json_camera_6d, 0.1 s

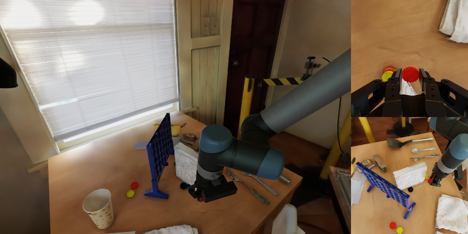R 103 275 596, 2 79 62, -96 18 -20, 29. Camera 591, -6 -89 -46
{"arm": {"position": [0.103, 0.275, 0.596], "rotation": [0.268, 0.591, -0.761, -0.963, 0.177, -0.202], "gripper": 0.029}}

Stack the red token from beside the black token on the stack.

{"arm": {"position": [0.140, 0.252, 0.606], "rotation": [0.642, 0.488, -0.591, -0.764, 0.339, -0.550], "gripper": 0.000}}
